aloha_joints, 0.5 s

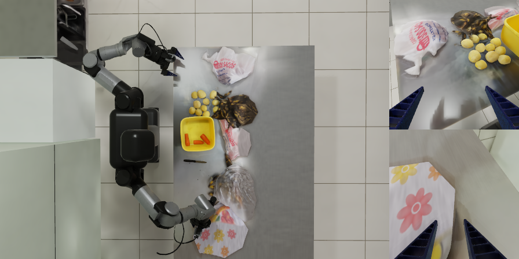R joints 64 -152 -35 -83 -91 69 50, 351 -574 38, -17 -72 -67, -96 27 -5, 42. L joints 64 50 68 -130 126 52 136, 249 412 160, 76 -33 -56, -38 -93 2, 103. Camera 368 70 1993, -2 -1 -100, 100 0 -2
[1.125, 0.879, 1.190, -2.263, 2.206, 0.902, 2.379, 1.00, 1.119, -2.644, -0.615, -1.456, -1.584, 1.211, 0.878, 0.41]

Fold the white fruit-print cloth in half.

[1.125, 0.879, 1.190, -2.263, 2.206, 0.902, 2.379, 1.00, 1.149, -2.656, -0.614, -1.448, -1.579, 1.190, 0.895, 0.40]
